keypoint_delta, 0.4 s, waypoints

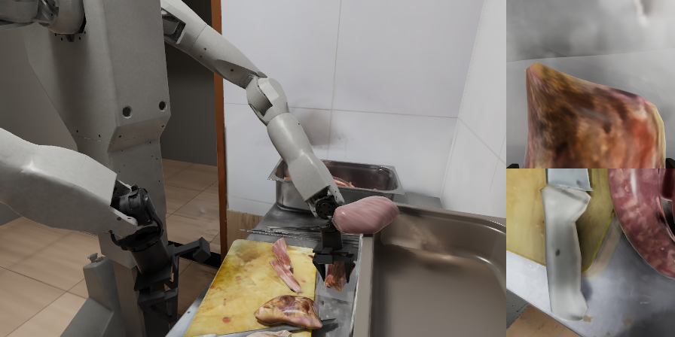R -160 456 494, 25 97 5, 18 1 -98, 89. L 239 609 744, 11 95 -28, -89 23 40, 64. Base. Head 7 63. Camera 640, 0 34 94, 100 0 0

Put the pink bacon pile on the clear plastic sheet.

R500500500499500500500499500 L500502498490502506509498496 B500500501
